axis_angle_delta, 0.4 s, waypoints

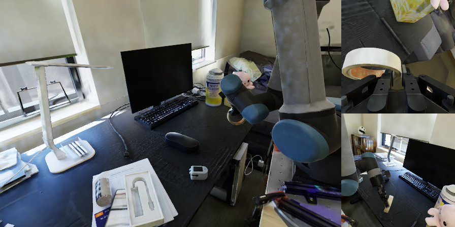R 291 -224 101, -9 -73 -67, -60 -50 63, 13. Camera 157 626 489, 50 -75 -44, -84 -54 -5

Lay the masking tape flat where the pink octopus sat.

position: 0.6 0.3 0.5; rotation: 0.50 0.75 0.44 19.2; gripper: 0.0
